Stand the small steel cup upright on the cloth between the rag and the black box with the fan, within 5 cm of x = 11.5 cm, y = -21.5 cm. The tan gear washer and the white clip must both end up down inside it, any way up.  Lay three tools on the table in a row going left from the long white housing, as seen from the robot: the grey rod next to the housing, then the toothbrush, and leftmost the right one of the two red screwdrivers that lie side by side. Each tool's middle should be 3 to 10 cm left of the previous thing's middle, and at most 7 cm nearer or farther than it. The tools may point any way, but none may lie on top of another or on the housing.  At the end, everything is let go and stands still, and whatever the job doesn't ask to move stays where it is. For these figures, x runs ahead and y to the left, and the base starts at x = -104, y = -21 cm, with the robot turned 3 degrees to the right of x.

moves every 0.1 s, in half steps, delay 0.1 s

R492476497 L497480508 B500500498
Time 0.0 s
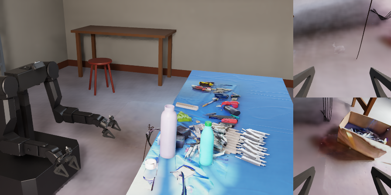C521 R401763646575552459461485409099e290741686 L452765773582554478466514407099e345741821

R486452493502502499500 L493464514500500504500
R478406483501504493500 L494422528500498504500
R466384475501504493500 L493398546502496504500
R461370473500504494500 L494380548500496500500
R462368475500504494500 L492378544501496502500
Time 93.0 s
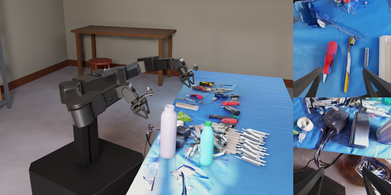C521 R507671640561579493488500401067e427639593 L580675782547585475456499410076e496645841

L432444476504500502512
L449454479502502499507
L475474488
L493484493
L501492497
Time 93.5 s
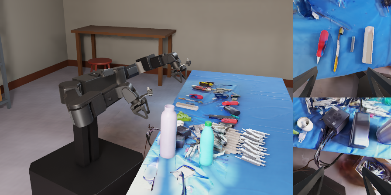C521 R507671640561579493488500401067e427639593 L568666778544587478457499410089e493646843

L502494499
L502494499
L500494500
L499494498
L499496498
hold
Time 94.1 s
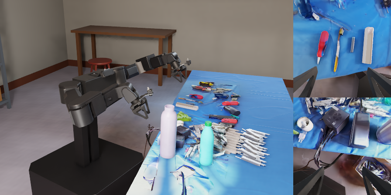C521 R507671640561579493488500401067e427639593 L568665778545586478457499410089e493646843

hold
hold
hold
hold
hold
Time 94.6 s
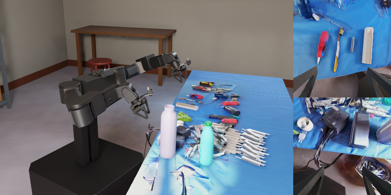C521 R507671640561579493488500401067e427639593 L568665778545586478457500410089e493646843

hold
hold
hold
hold
hold
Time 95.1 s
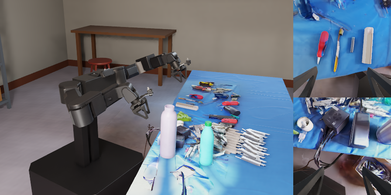C521 R507671640561579493488500401067e427639593 L568665778545586478457500410089e493646843

hold
hold
hold
hold
hold
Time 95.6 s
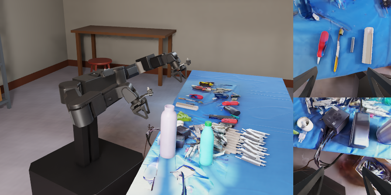C521 R507671640561579493488500401067e427639593 L568665778545586478457500410089e493646843

done
